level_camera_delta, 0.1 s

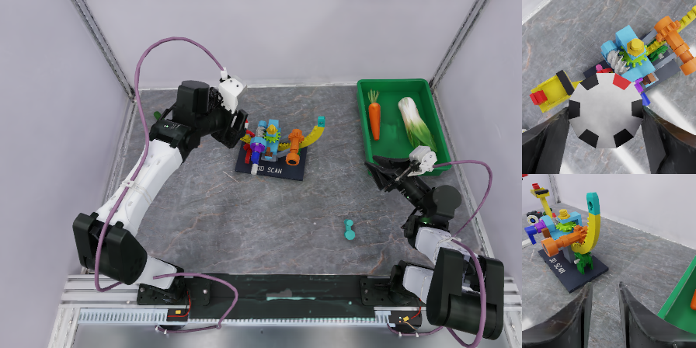R 262 746 441, -63 -15 76, 77 0 64, 24. L -102 695 533, 52 55 66, 75 7 -65, 70. Camera 948, -4 88 48, 100 4 0

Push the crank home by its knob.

R500500500500500500499 L540494501498522500484
